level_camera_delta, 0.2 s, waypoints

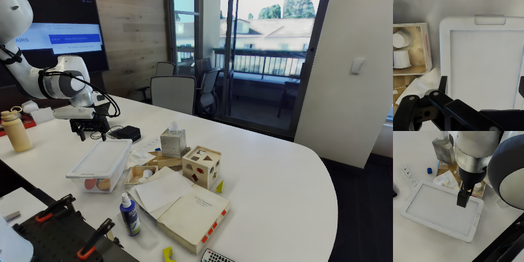R -447 413 745, 0 100 1, -100 0 2, 87. Camera 666, -1 45 89, 100 1 0

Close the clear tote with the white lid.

R505492492498499499501
